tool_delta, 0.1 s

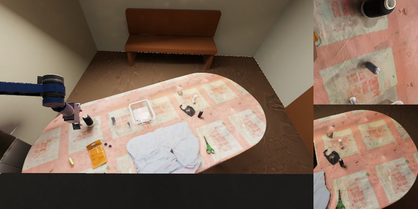R 508 228 301, -1 63 78, 100 -1 1, 75. L -440 659 411, -25 90 36, -14 -41 90, 75. Base. Camera 929, 0 79 61, 100 1 0

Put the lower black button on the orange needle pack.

R500500500 L476425528512495490500 B500500500
